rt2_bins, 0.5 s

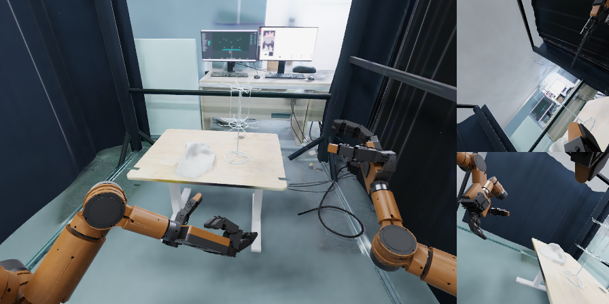R 718 -342 312, 30 95 7, -93 27 26, 127, tips -95 -54 163, -162 -188 137, -138 -211 134, -37 -90 43, -19 -109 36. L 580 37 178, 95 -18 26, -15 -98 -13, 151, tips -93 46 167, -183 208 115, -160 232 111, -37 91 42, -18 109 36. Base. Camera 89 1 649, 87 0 -50, 0 -100 0

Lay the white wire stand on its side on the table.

0 128 128 128 128 128 128 41 128 128 128 128 128 128 128 128 128 128 128 128 128 128 128 128 128 128 128 128 128 0 128 128 128 128 128 128 128 128 128 128 128 128 128 128 128 148 123 131
